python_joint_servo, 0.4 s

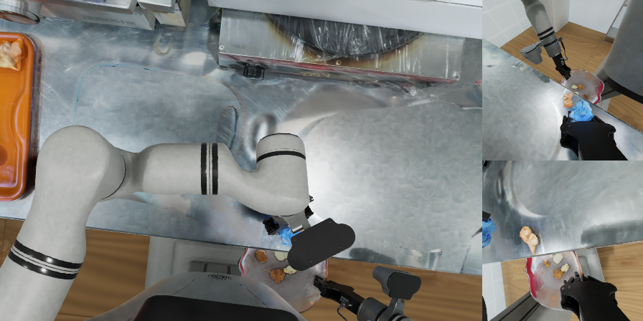R joints -51 107 -84 -113 -115 -90 157, 10 -232 -61, 9 49 -87, -15 -86 -49, 4. L joints -93 -110 133 66 80 78 -112, 153 -120 72, -34 -22 -91, -54 84 -1, 37. Camera 278 15 808, -2 -4 -100, 12 -99 4
right.servo_j([-0.893, 1.871, -1.465, -1.974, -2.013, -1.562, 2.734])
right.gripper.move(0.004)
left.servo_j([-1.619, -1.921, 2.315, 1.153, 1.396, 1.366, -1.958])
left.gripper.move(0.037)

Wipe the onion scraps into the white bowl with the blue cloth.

right.gripper.move(0.000)
left.servo_j([-1.653, -1.931, 2.292, 0.976, 1.364, 1.427, -1.785])
left.gripper.move(0.000)
